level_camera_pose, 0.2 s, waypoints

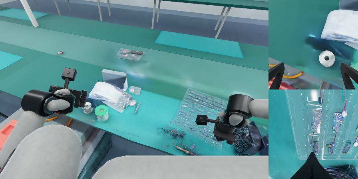R 380 575 255, 14 99 -9, 52 0 86, 0. L -267 433 390, -14 66 73, 97 23 -2, 89. Base. Camera 599, 0 71 70, 100 0 0
R595644314514599491552500586000 L433608348486566573597523498089 B500500500

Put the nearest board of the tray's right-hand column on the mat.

R595644314515599491552500585000
